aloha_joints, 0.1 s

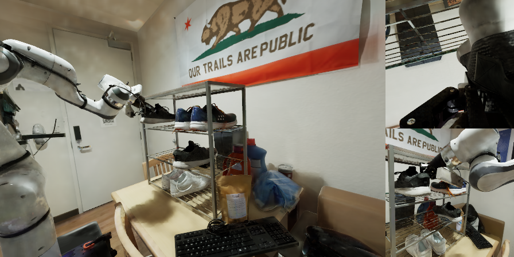R joints -4 -19 23 -128 -34 166 62, 597 238 528, 86 8 -50, 5 97 25, 9. Camera 86 -651 527, 67 73 -12, 73 -68 -7
[-0.064, -0.338, 0.406, -2.232, -0.585, 2.905, 1.077, 0.10]

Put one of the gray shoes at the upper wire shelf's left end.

[-0.174, -0.253, 0.524, -2.141, -0.719, 2.869, 1.226, 0.01]
